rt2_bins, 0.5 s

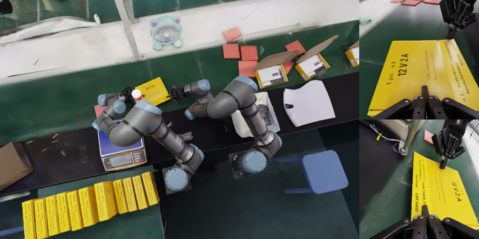R 568 162 73, 15 76 -63, 86 21 47, 0. L 611 342 63, 18 -75 -64, -97 -24 0, 0. Camera 30 210 1485, 24 -6 -97, -21 -98 1

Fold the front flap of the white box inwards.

0 129 128 115 128 128 128 255 128 128 128 128 128 128 255
